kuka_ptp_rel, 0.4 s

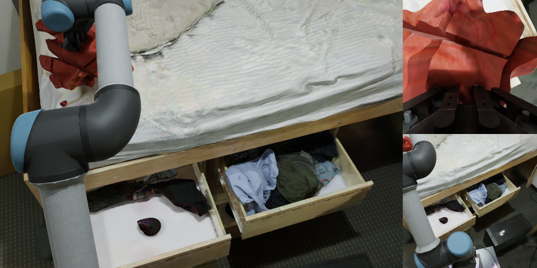R joints -169 -46 42 -90 -89 118, 765 282 265, 7 2 -100, -95 30 -6, 8. Camera -202 -103 1106, 60 0 -80, 0 -100 0

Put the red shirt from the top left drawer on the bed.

PTP_REL {A1 0.36, A2 7.78, A3 -3.40, A4 -4.82, A5 -0.02, A6 0.68}
GRIP(0.0)
